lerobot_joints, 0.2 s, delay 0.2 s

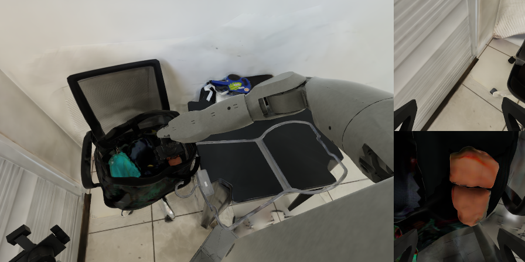R joints -44 -45 83 81 -133 -19 -55, 527 -234 0, 8 -1 -100, -39 -92 -2, 81. L joints -6 9 -1 -98 0 41 1, 589 282 112, 77 6 -64, -4 -99 -14, 89. Torso joints -240. Base. Head -49 57. Camera 186 -6 838, 34 -42 -84, -76 -65 1
{"right_j1.pos": -44.5, "right_j2.pos": -44.7, "right_j3.pos": 83.3, "right_j4.pos": 80.7, "right_j5.pos": -133.1, "right_j6.pos": -19.1, "right_j7.pos": -55.3, "right_grip.pos": 90, "left_j1.pos": -6.4, "left_j2.pos": 8.8, "left_j3.pos": -0.5, "left_j4.pos": -97.7, "left_j5.pos": -0.1, "left_j6.pos": 41.1, "left_j7.pos": 0.7, "left_grip.pos": 99, "t1.pos": -240.0, "forward.pos": 0.0, "left.pos": 0.0, "turn_left.pos": 0.0, "pan.pos": -49.4, "tilt.pos": 57.4}

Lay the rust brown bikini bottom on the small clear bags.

{"right_j1.pos": -44.3, "right_j2.pos": -43.1, "right_j3.pos": 83.6, "right_j4.pos": 78.1, "right_j5.pos": -133.2, "right_j6.pos": -19.4, "right_j7.pos": -56.0, "right_grip.pos": 90, "left_j1.pos": -6.4, "left_j2.pos": 8.8, "left_j3.pos": -0.5, "left_j4.pos": -97.7, "left_j5.pos": -0.1, "left_j6.pos": 41.1, "left_j7.pos": 0.7, "left_grip.pos": 99, "t1.pos": -240.0, "forward.pos": 0.0, "left.pos": 0.0, "turn_left.pos": 0.0, "pan.pos": -49.4, "tilt.pos": 57.4}
